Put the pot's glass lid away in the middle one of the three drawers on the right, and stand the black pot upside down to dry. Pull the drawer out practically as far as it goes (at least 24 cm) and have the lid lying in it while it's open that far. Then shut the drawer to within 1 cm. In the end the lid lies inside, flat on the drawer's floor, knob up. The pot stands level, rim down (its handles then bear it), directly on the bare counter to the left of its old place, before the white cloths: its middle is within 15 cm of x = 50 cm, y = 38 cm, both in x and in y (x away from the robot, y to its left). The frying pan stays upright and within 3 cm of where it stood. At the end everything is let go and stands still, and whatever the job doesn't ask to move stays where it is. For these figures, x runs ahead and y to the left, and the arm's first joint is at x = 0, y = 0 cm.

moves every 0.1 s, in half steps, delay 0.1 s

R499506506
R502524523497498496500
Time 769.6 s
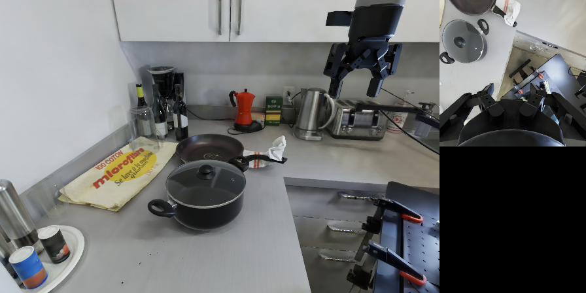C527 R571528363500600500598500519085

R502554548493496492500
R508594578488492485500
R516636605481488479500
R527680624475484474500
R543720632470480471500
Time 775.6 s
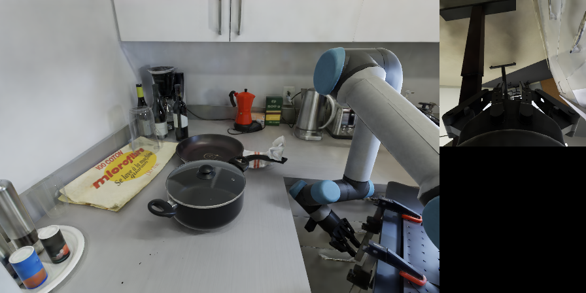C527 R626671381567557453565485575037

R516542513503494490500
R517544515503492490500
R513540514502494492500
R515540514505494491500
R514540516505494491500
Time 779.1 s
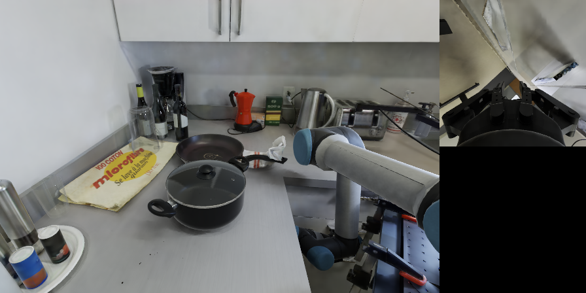C527 R641703408592539509522432570037

R506464523531476496500
R505458521530476498500
R504458518528478498500
R503456515525478499500
R503454513524480501500
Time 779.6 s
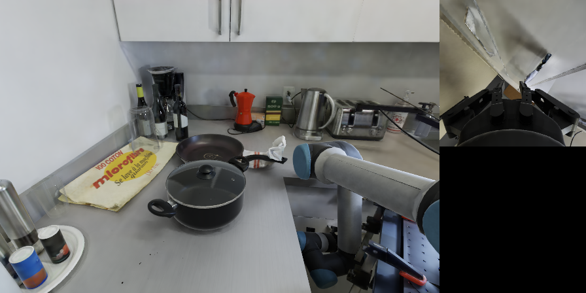C527 R642698412590534527512421560037

R501454512524480501500
R502456510524482501500
R501466507517486502500
R500478504513490502500
R500488504506494501500
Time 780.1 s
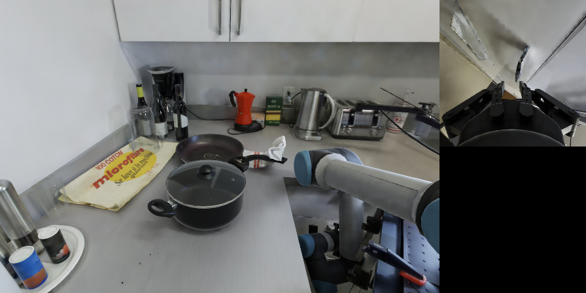C527 R642692414587531539507415552037

R499494502
hold
hold
hold
hold
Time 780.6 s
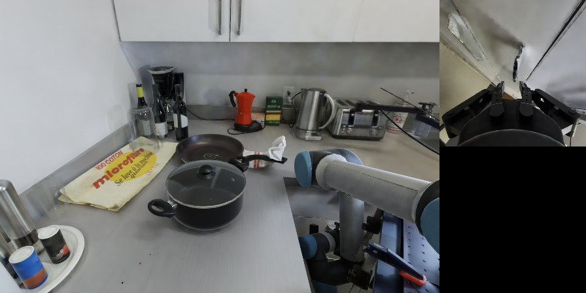C527 R642690414586530542506414550037

R503502508500502500494
R504504513498504499494
R509504518498504499494
R510504521
R510502521499504497500
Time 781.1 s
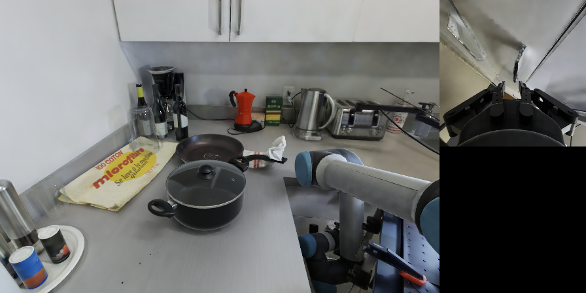C527 R643691415586530541507414550033

R508500520
R506500519
R504500518
R505502516498502499500
R503502515
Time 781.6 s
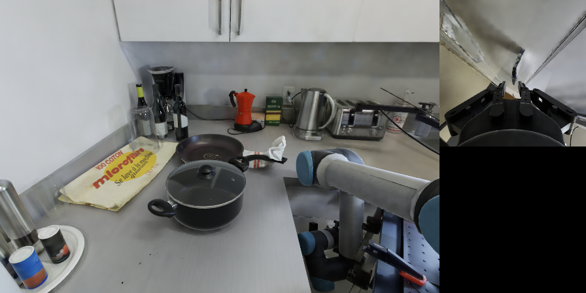C527 R644691417587530540507414550031

R504502513
R503500513
R503500513
R501500512498502499493
R501500512500502500493
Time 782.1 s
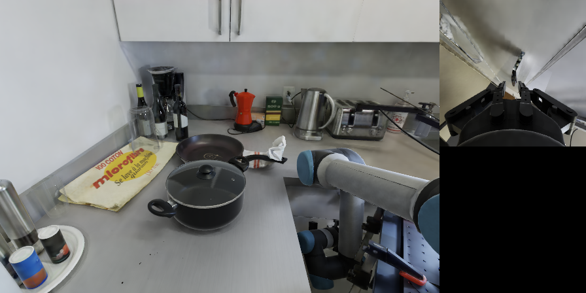C527 R644692419587530539507414551031

R501500512500502500493
R501498512
R503498513
R502498514
R502498514
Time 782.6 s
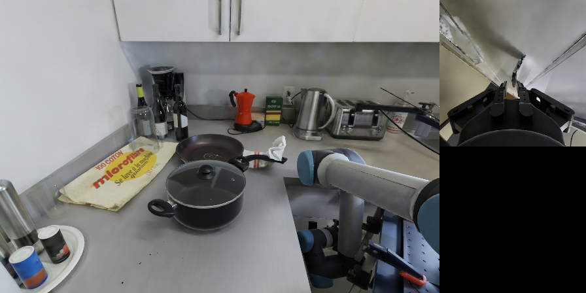C527 R645693420587530538507415551024

R500498513
R500498513
R501498512
R499498511501500498492
R500498509501500498492
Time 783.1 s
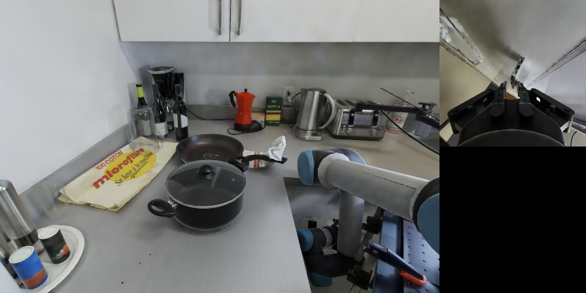C527 R645693421587530538507414551024

R499498506501500498492
hold
hold
hold
hold
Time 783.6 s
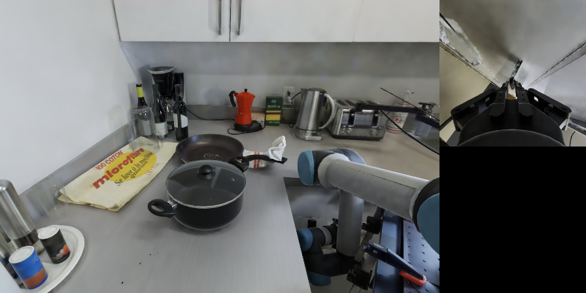C527 R645693422588529538506414551016

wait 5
R500500500499500502484
R500500500499500502484
R500500500499500502484
hold
R499494502500500500488
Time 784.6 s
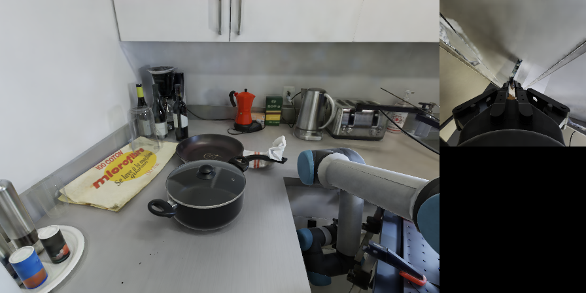C527 R645693422588530538507414551013

R498494504500500500487
R498494504500500500487
R498494504
R500494504
R500494504
R499494506
R499494506
R499494506
R499496506
R499496506
R499496506
R499496506
R500496504
R500496504
R500496504
R500496504
R500496504
R500496504
R500496504
R497496492
R497496480
R495496470
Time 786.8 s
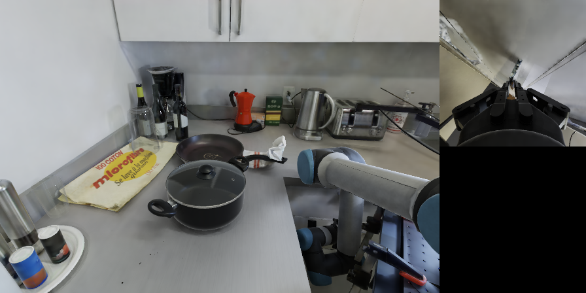C527 R645693421587530538507415552013

R494496463
R494496468
R495496466
R495496466
R493496465
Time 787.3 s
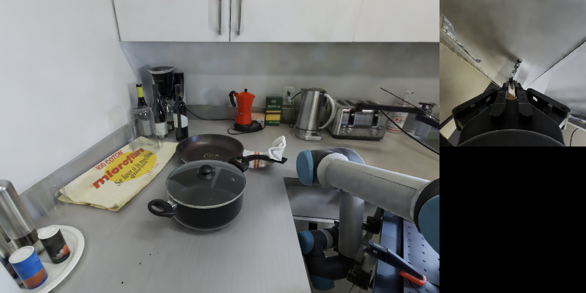C527 R644693417587530538507415552013

R494496463
R495496466
R494496468
R496496473
R495496475
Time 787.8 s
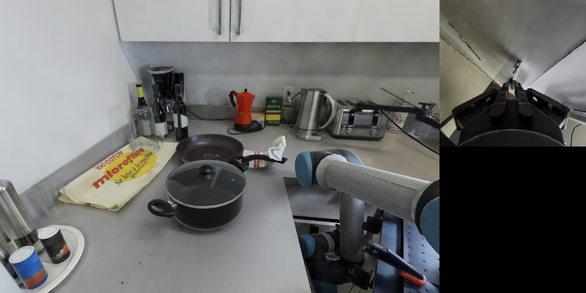C527 R644693413587531538507415552013

R497496476
R496496478
R496496478
R497496480
R497494480
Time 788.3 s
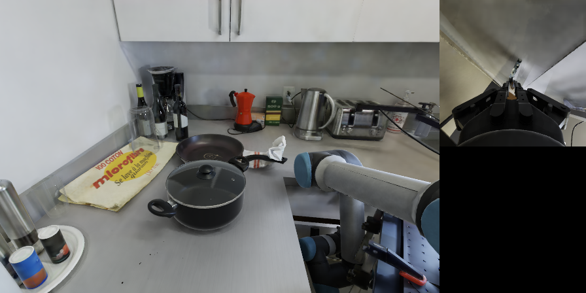C527 R643693410587531538507415552013

R497494483
R497494483
R497496485
R497496485
R498496486
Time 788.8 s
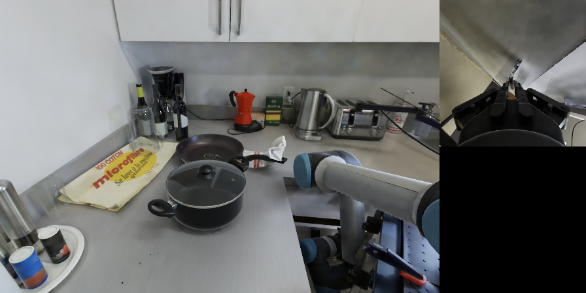C527 R643693408587531538507415552013

R498494486
R497494487
R498494486
R498496486
R498496486
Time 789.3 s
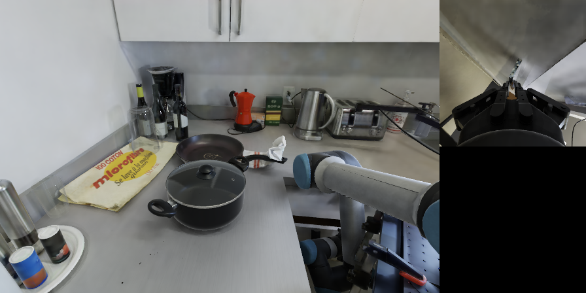C527 R643693407587531538507415552013

R498494486
R497494487
R497494487501500498519
R498494490501500498519
R497494492501500498519
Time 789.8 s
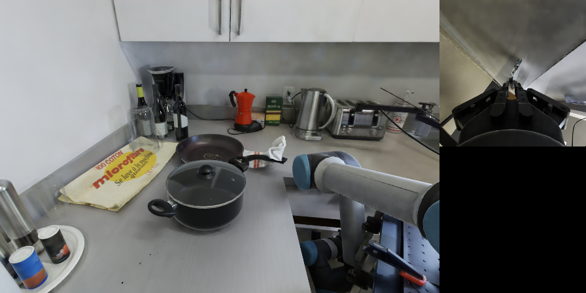C527 R643693406587531538507415552013

R497494492501500498519
R499494493501500498517
R499498493
R500500496
R500502496
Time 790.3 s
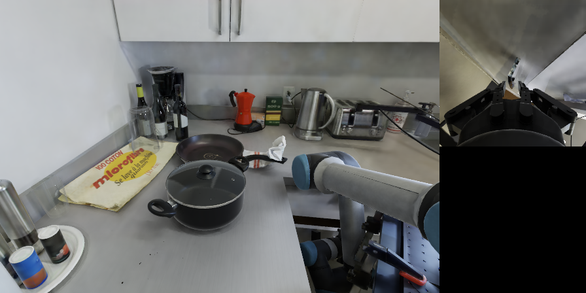C527 R642692405587530538507414551032

R500502496
R502502496
R502504496
R502504496
R502504496
R502504496
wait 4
R510494498491506500500
R520490492481512497500
R522488493481512497500
R523480494482512495500
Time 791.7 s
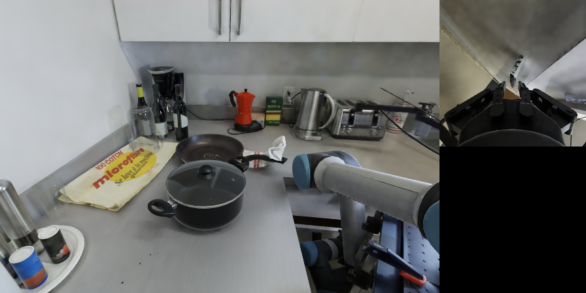C527 R643692404588531536507416554031

R525470495487510495500
R525464495491508495500
R521468497494506495500
R517464506496504495500
R515462514495502493500
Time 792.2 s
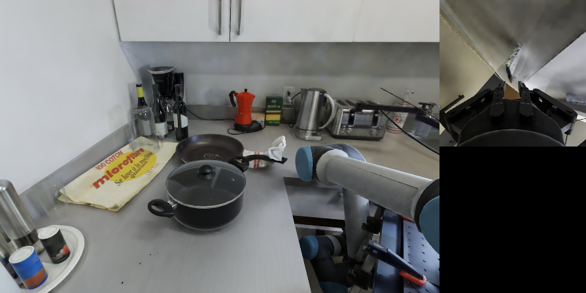C527 R647689403591531529508420560031

R513464518496500494500
R509466527494498495500
R504468536492498494500
R501472538492496494500
R499476538484494492500
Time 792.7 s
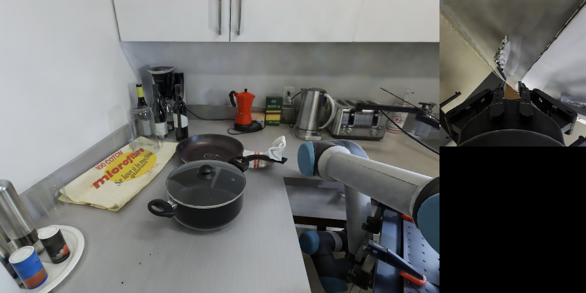C527 R649685405591529528506422563031

R498480535478490491500
R498486530469488491500
R497488528464484491500
R506482523463488488500
R515474519464492486500
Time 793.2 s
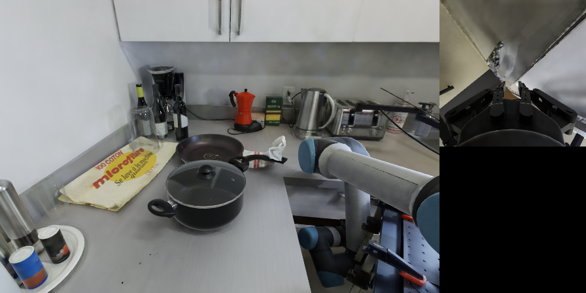C527 R649683409591529529498433574031

R517472515471496487500
R520468519477498488500
R517464524484500492500
R515466523489500495500
R510466530495502497500
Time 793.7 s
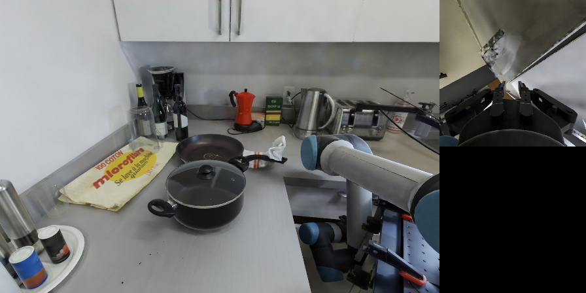C527 R651680411592528527493443582031

R508466533
R505468534
R494466529497504505500
R484466523495508509500
R476468517495508511500
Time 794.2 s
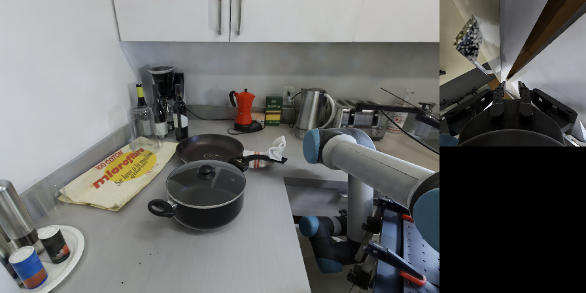C527 R652676415592528525494445583031

R467474508493508514500
R461478502494508517500
R456482498493506519500
R452484493493506519500
R456486493494506517500
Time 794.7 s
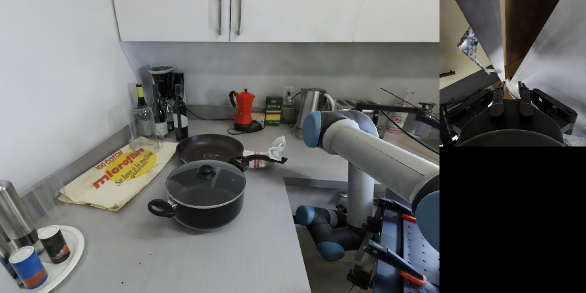C527 R648673416591536520502448586031

R456490493493504519508
R454492497494502521508
R452494498494502521508
R449496499493500523508
R455496500494500521505
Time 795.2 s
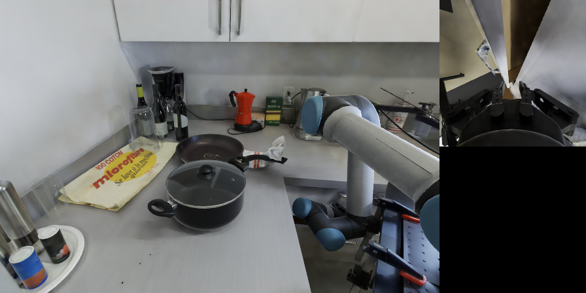C527 R641672415587546517508452588037

R454498501492498521510
R454500501492498521510
R451502504491496522510
R449504503491494522510
R453502503492494521505
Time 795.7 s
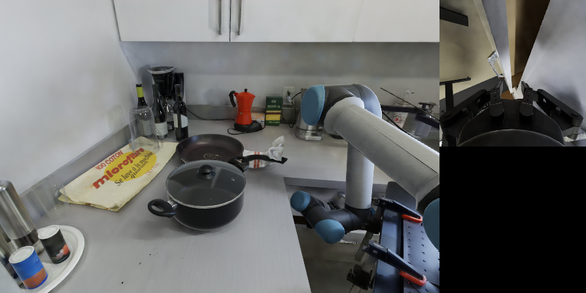C527 R635673415581557515513458590047

R455504504492494521506
R459504506493494519506
R462504505491494518506
R463504506492492516506
R466504505492492516500
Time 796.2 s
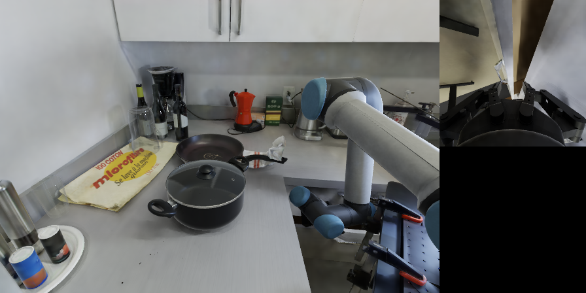C527 R628675415574565514514463592054

R468502506493494514500
R470502505495494513500
R475500505496496512500
R478500504497496510500
R479500505497496510500
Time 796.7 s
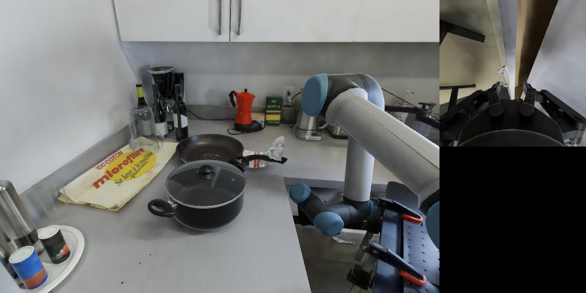C527 R624676415569571514514468594055

R481500506496496507500
R481500506496496507500
R484498505496496507500
R484498505496496507500
R486498506499496506500
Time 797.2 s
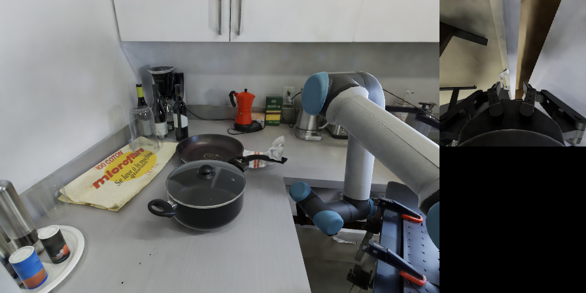C527 R622677415566574513514471595055

R487498504499496506500
R488496505500496504500
R488496505500498504500
R488496505500498504500
R488496505
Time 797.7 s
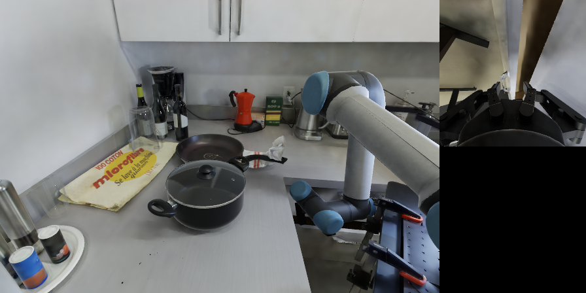C527 R620678415563576514513472595055

R488496505498498504500
R488496505498498504500
R488496505497498505500
R488496505
R490496506500496504500
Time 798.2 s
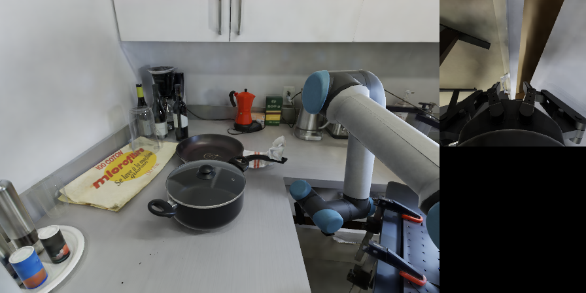C527 R619678415562578513513473596055

R490496506500498504500
R493496505
R495496504
R495494504
R498494504
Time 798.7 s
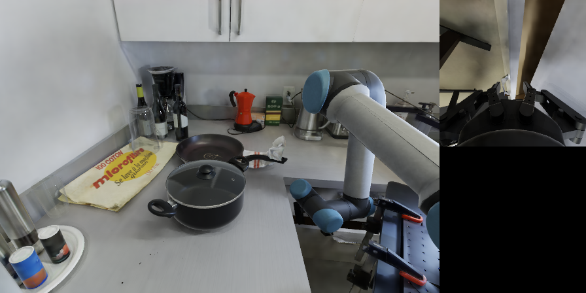C527 R618679416560579513513474596055

R498494504
R499496502
hold
hold
hold
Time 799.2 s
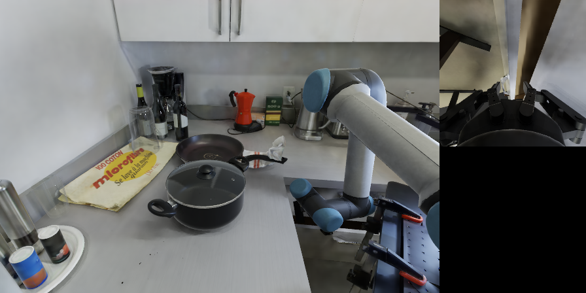C527 R618678416560579514513474596055

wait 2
R499512502497498501500
R497524501
R496536503495498504500
R497538501495498504500
R497542496495498506500
R499546493493500505500
R499550488493500505500
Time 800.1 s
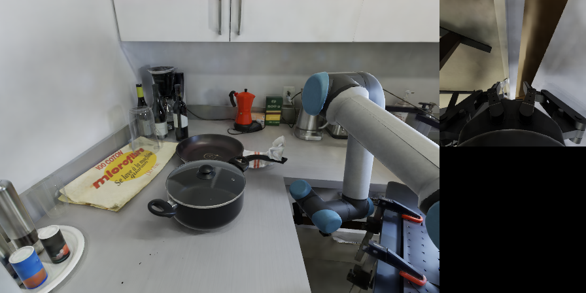C527 R617682417558580513512475596055

R501544489494500504500
R500534478488500505500
R498526468484500505500
R497518458479500505500
R496514451475498505500
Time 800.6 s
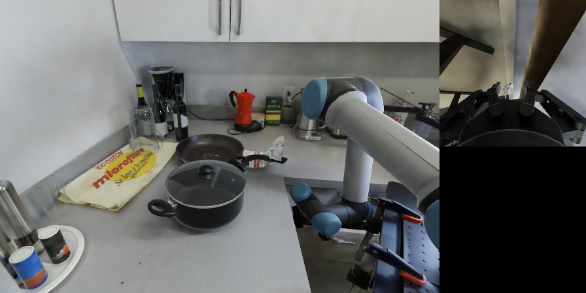C527 R617687415556582510513480597055

R496508460479498505500
R496506455475500505500
R495506453472500506500
R494504450468500506500
R496504451469500504500
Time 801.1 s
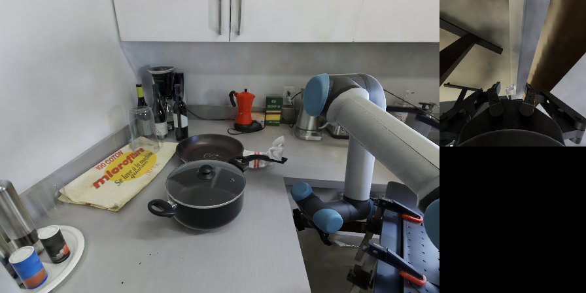C527 R616688409554584500513492599055

R495502448467500503500
R495502448466500505500
R494502445464500504500
R492502444464500504500
R492502444464500504500
